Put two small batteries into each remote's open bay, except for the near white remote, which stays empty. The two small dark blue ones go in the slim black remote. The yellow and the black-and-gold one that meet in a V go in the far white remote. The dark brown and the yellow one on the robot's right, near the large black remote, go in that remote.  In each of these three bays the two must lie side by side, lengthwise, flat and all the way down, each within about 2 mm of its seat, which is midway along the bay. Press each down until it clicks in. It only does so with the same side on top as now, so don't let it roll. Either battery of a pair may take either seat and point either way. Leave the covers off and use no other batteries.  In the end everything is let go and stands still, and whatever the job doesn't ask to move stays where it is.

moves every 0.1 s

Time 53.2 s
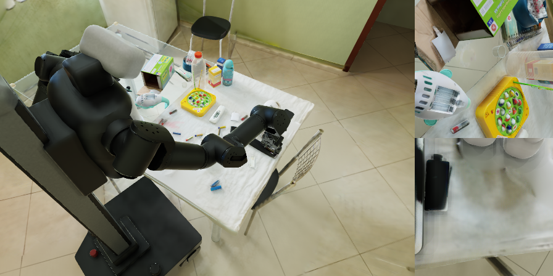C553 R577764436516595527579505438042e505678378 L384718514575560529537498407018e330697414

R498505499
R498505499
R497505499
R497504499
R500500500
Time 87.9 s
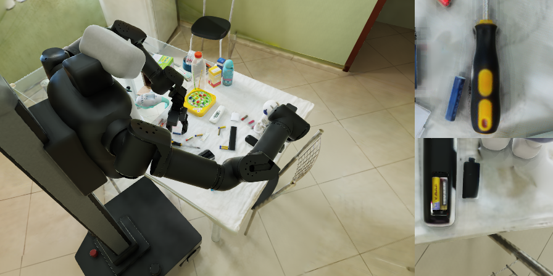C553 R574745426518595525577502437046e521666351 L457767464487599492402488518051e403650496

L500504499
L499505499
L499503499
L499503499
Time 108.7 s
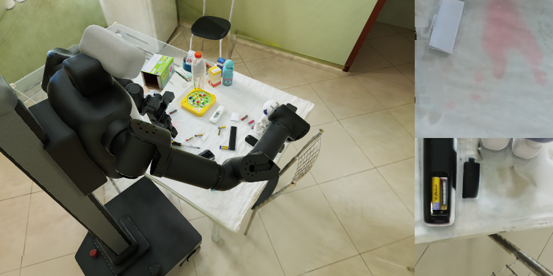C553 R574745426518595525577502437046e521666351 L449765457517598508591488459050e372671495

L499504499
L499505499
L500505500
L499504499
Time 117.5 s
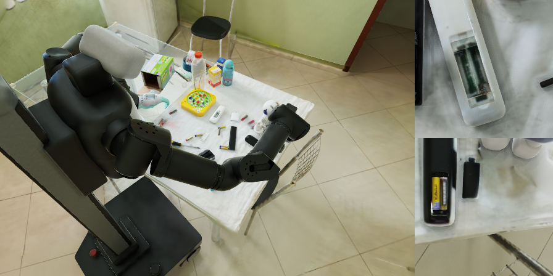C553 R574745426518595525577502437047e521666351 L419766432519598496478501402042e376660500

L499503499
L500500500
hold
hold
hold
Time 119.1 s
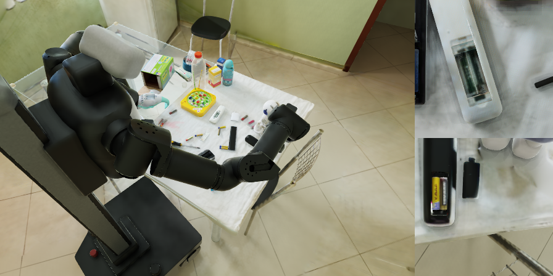C553 R574745426518595525577502437047e521666351 L419762432519598496478500402047e375658500

L527471518500500496500
L536467524500500495500
L526479518500500496500
L512492508
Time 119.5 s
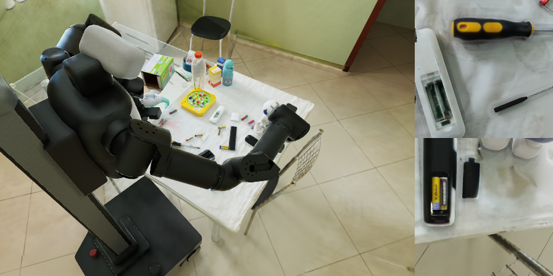C553 R574745426518595525577502437047e521666351 L429752439524597495478500402047e375649503

hold
hold
hold
L505500504e501500500
L519501512500500497500e504498500
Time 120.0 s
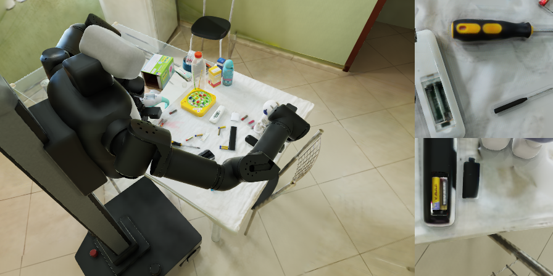C553 R574745426518595525577502437047e521666351 L431752440524597494478500403047e375648503

L539501523500500495500e508495501
L555498535501499493500e512492501
L568492545501499491500e514490501
L572485550500499491500e515488500
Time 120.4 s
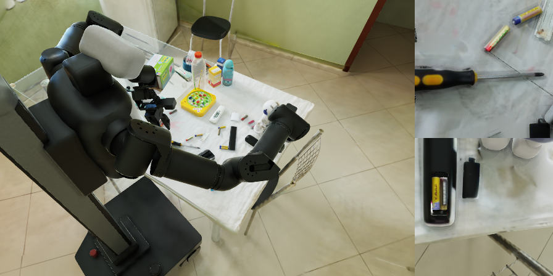C553 R574745426518595525577502437047e521666351 L452751454533594493478500402047e379645503

L574477554500499491500e515487500
L571469553499499491500e515486499
L563465549499499492500e514487499
L551465542499498494500e512489499
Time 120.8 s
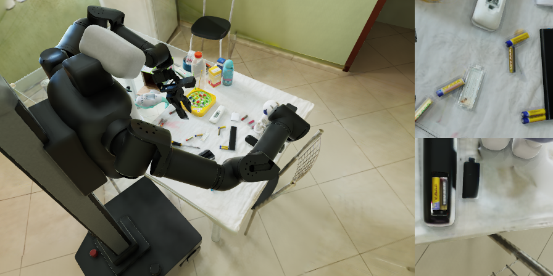C553 R574745426518595525577502437047e521666351 L478739473542590491479500402047e384640503

L538471531499498495500e509491499
L524481519499499496500e505494499
L509492507e502498500
L502498501
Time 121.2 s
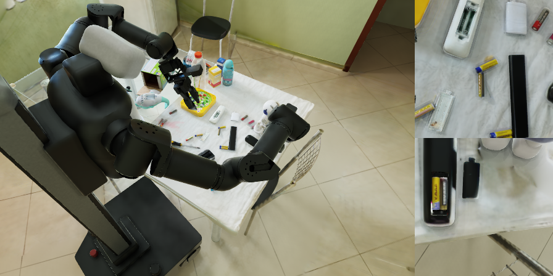C553 R574745426518595525577502437047e521666351 L486733480546588490480500402047e386638502

hold
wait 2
L503502500e504501499
L510507503500497501500e512504498
L519513507499494503500e523509495
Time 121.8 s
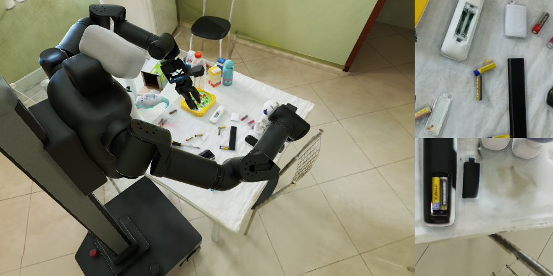C553 R574745426518595525577502437047e521666351 L488735481545589491483499401047e389639502

L528519507498492503500e533513491
L534523506498490503500e538517487
L536527502497488504500e542521482
L537529497496487504500e544524478
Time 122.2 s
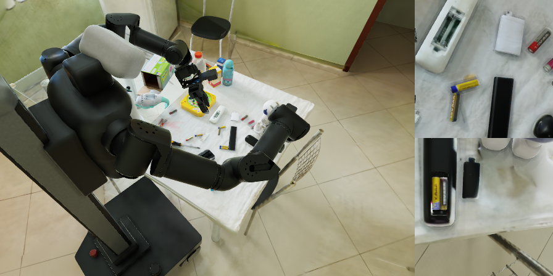C553 R574745426518595525577502437047e521666351 L500742483542590494496496400047e402645497

L535530491495487504500e542524474
L531530486495488504500e538524472
L526528484495489504500e533522471
L520524483495490503500e526519474
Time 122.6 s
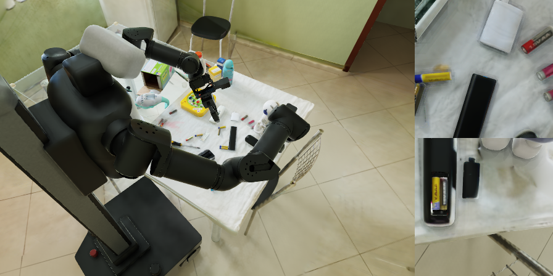C553 R574745426518595525577502437047e521666351 L513755478538592495515488402047e419655486

L514518486497492502500e518514479
L508511491498495501500e511509487
L504504496e505504494
hold
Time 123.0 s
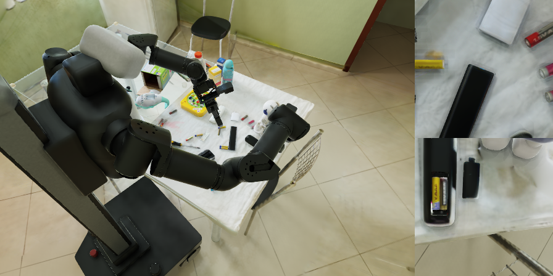C553 R574745426518595525577502437047e521666351 L516759475536593495521486403047e423658481

hold
hold
hold
L501501500500500500471
L502503500500500500471
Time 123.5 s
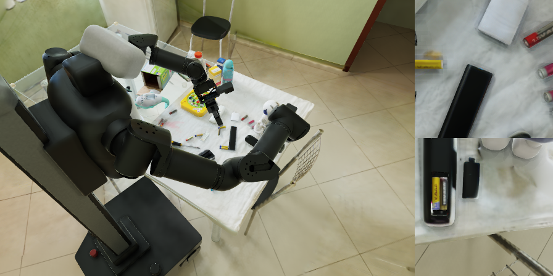C553 R574745426518595525577502437047e521666351 L516759475537593495521486403033e423658480

L502504500500500500478
L501504501500499500492
L501504501
L500503501
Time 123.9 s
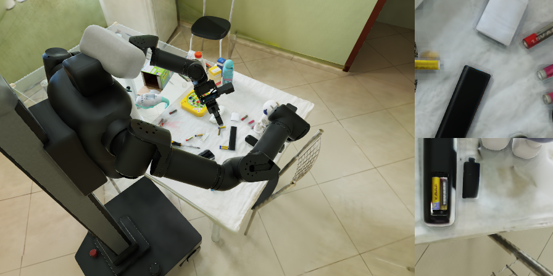C553 R574745426518595525577502437047e521666351 L517760475537593495522486403019e424659480

L500503500
L501504501
L501505500
L501505500
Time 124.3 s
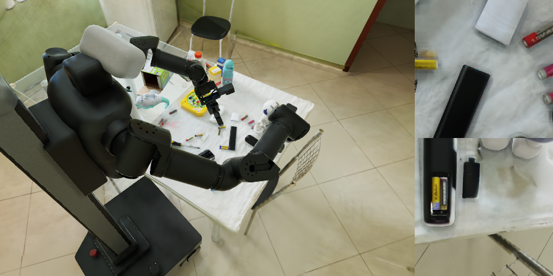C553 R574745426518595525577502437047e521666351 L517762475537593495522486404018e425659478

L501505501
L500503501
L500503501
L501504501
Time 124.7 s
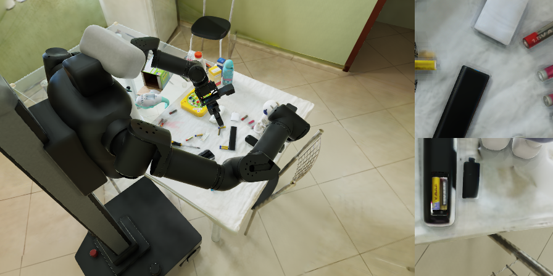C553 R574745426518595525577502437047e521666351 L518762475537593495522486404018e425660478

L501505501
L501504500
L501504501500499501500
L501503501
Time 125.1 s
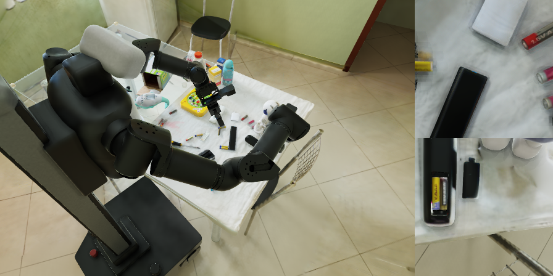C553 R574745426518595525577502437047e521666351 L519764475537593495523486404018e427661476

L499504500e499506498
L498505499e498506499
L499504497
L500503500
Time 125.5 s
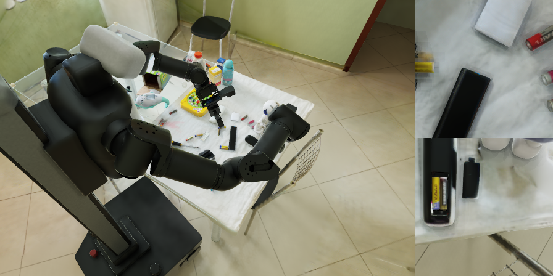C553 R574745426518595525577502437047e521666351 L518765475536593495523486404018e427662475

L500504500
L499505500
L498505500
L499504500
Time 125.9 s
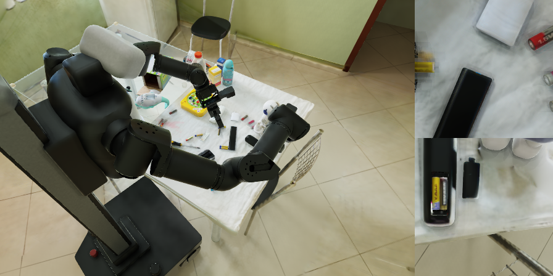C553 R574745426518595525577502437047e521666351 L518767475536593495523486404018e427663474

L499504500
L499505500
L498505500
L500500500
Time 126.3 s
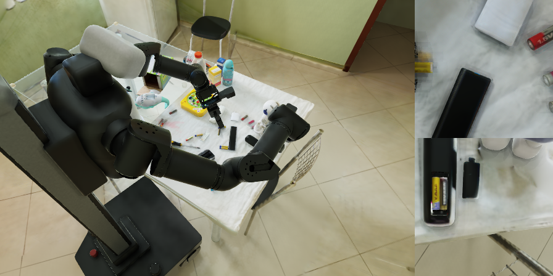C553 R574745426518595525577502437047e521666351 L519767475537593495523486404018e427663474

L500500500
hold
hold
hold
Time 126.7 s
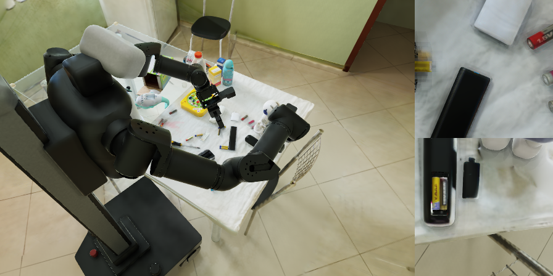C553 R574745426518595525577502437047e521666351 L519767475537593495523486404018e428663473

hold
L499500502
L499499503
L499499503
hold
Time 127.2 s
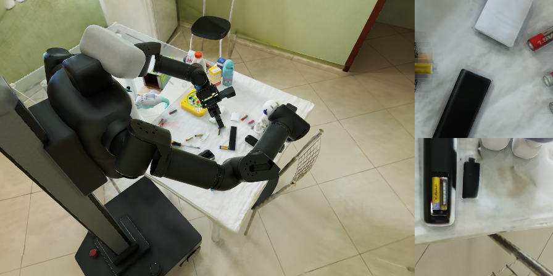C553 R574745426518595525577502437047e521666351 L518767475536593495523486404018e428663473

hold
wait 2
L500500501500500499481
L500500500500500499481
L500500500500499500488
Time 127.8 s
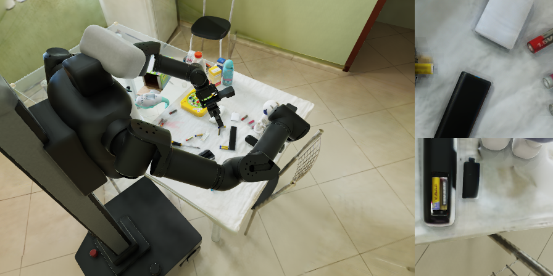C553 R574745426518595525577502437047e521666351 L518767476537593495523486404009e427663474

L501500499500500500491
L501500499500500500492
L500500499500500500492
L500495499
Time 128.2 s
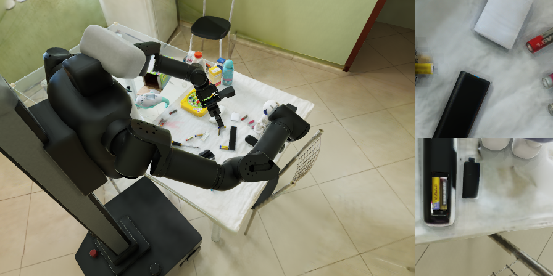C553 R574745426518595525577502437047e521666351 L518767475536593495523486404009e427663474

L500490499
L500490496500498500492
L499493491500496499492
L499495485499496499492
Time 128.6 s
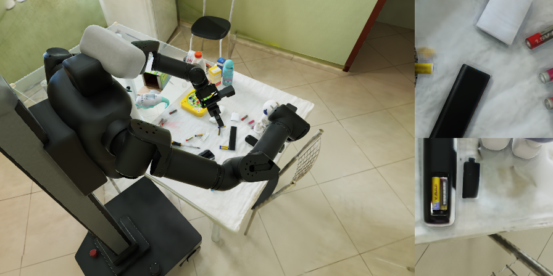C553 R574745426518595525577502437047e521666351 L518764473537593497527486405009e425663477

L498498488499497500492
L500498489499497500492
L499499488500495500492
L498500485500495500492
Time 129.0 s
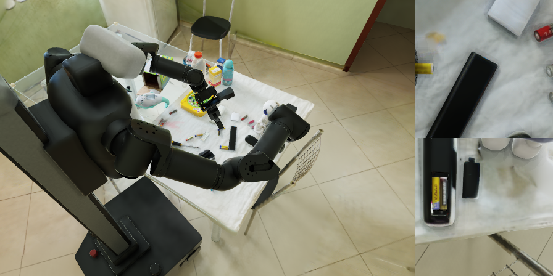C553 R574745426518595525577502437047e521666351 L517764468536593499532486406009e423665478

L498500483499496500492
L498500486499496499492
L499500488500496499492
L498500489500496500492
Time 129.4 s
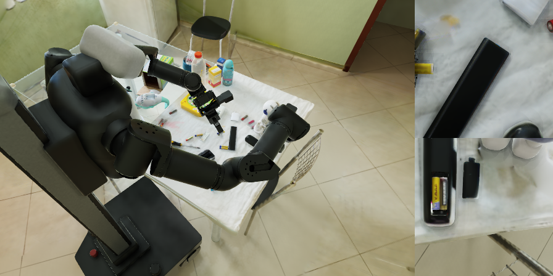C553 R574745426518595525577502437047e521666351 L516764463537593501538486408009e420668478

L499499489499497500492
L499500492499497500492
L499501493500497500492
L500500493
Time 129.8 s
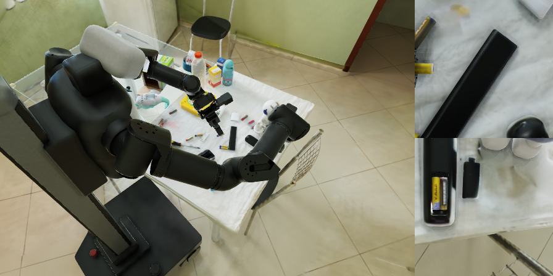C553 R574745426518595525577502437047e521666351 L516764460536593502541486410009e420670478

L500500493500498500492
L500500495500497500492
L500500493
L500499493499498500492
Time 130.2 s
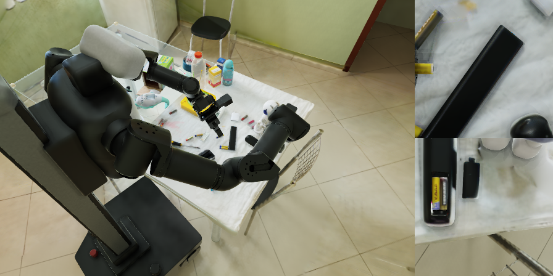C553 R574745426518595525577502437047e521666351 L515764458536593503544486411009e419671477

L501499495
L501501496
L500502498
L500503498
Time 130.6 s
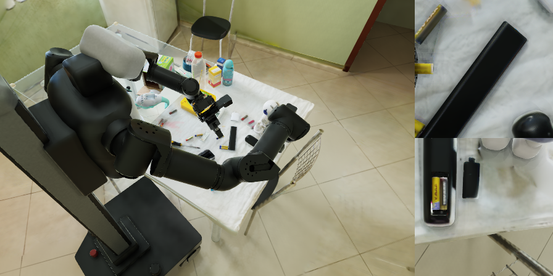C553 R574745426518595525577502437047e521666351 L515764456536593503545486412009e419672477

L500504498
L500504498
L500504499
L500503499
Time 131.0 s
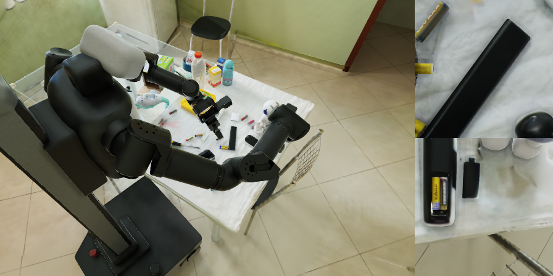C553 R574745426518595525577502437047e521666351 L515766456536593503545486412009e419672476

L500503499
L501504500
L501505500
L500503500
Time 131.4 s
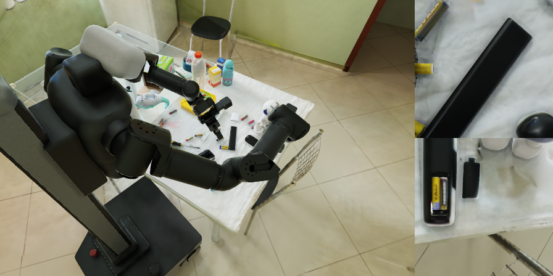C553 R574745426518595525577502437047e521666351 L515767456536593503545486412009e419673476

hold
hold
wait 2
L500501500501499499514
L500500500501499499514
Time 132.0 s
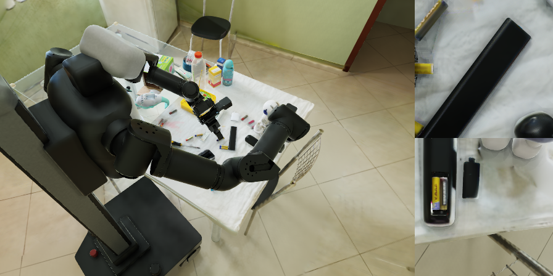C553 R574745426518595525577502437047e521666351 L515767455537593504545486412013e419673476

L499501500500500500511
L500500502500500500505
hold
hold
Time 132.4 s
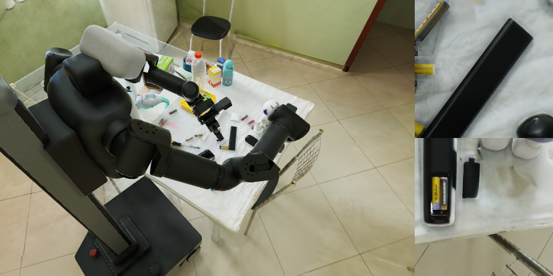C553 R574745426518595525577502437047e521666351 L515767455537593504545486412021e419673476

hold
L500496500
L500491501
L501486502500501500500
L501482504500503500500
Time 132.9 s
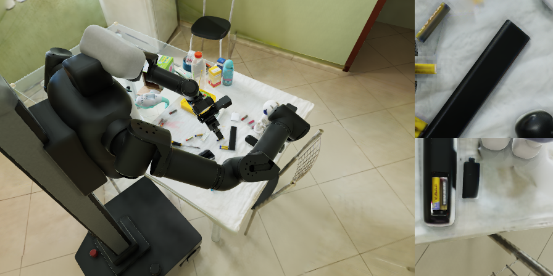C553 R574745426518595525577502437047e521666351 L515765456536593504545486412021e419672477

L500483507502508501500
L499485510503513502500
L499486513503514502500
L499487513503514502500
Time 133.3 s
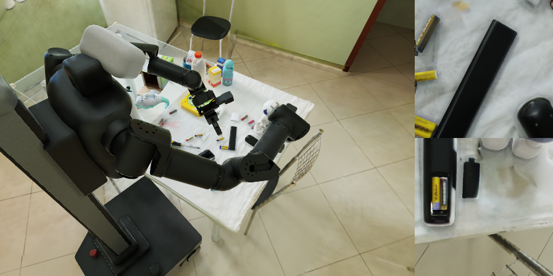C553 R574745426518595525577502437047e521666351 L514758459534594500528490405021e421665479

L500492508503508501500
L501497504
hold
hold
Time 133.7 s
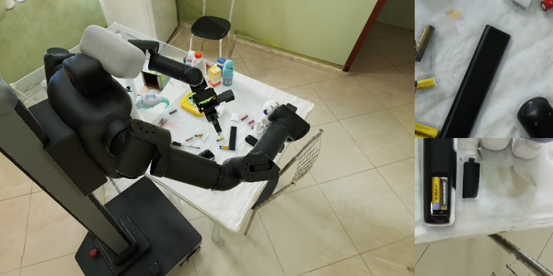C553 R574745426518595525577502437047e521666351 L514757461533594500524492403021e422663480

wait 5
L501500500500501500500e501499500
L504502501501506499500e503498498
L506504503502511498500e505497497
L505507505503514499500e507496495
